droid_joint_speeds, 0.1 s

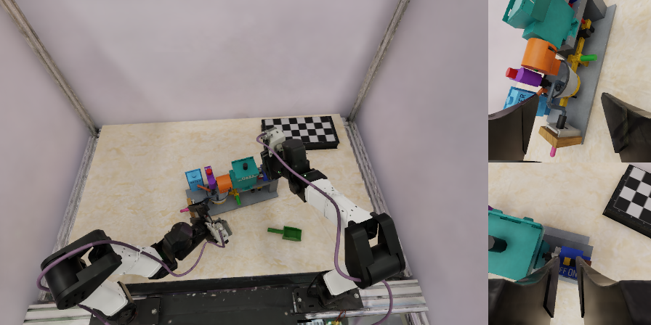R joints 17 85 56 -2 -10 -6, 406 -154 174, 75 42 -52, 48 -88 -1, 25. L joints -54 89 19 58 -11 42, 272 31 110, 71 -66 -22, -61 -43 -67, 90. Camera -131 -43 983, 56 -3 -83, -6 -100 0

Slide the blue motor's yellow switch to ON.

[0.01, 0.00, 0.01, -0.01, 0.00, 0.00, 0.71, 0.00, 0.00, 0.00, 0.00, 0.00, 0.00, 0.00]
